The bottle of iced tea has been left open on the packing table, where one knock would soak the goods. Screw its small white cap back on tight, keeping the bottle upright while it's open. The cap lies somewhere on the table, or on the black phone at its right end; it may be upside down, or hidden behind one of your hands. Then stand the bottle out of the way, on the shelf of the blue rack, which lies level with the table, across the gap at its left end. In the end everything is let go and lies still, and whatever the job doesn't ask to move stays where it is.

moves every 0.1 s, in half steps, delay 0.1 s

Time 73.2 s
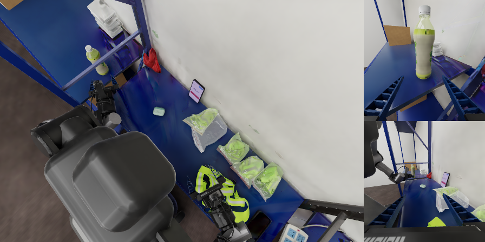C574 R516737262452504587587500548100e546675172 L389764387472509596596500528099e377705293

hold
hold
hold
hold
hold
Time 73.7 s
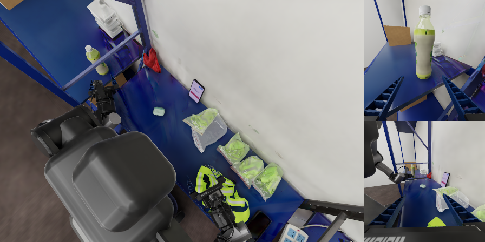C574 R516737262452504587587500548100e546675172 L389764387472509596596500528099e377705293

hold
hold
hold
hold
hold
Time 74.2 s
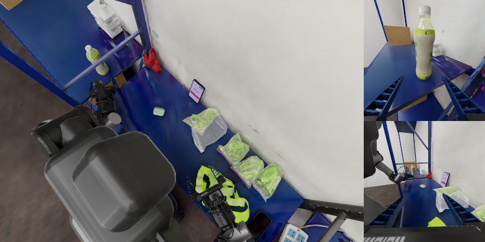C574 R516737262452504587587500548100e546675172 L389764387472509596596500528099e377705293

done
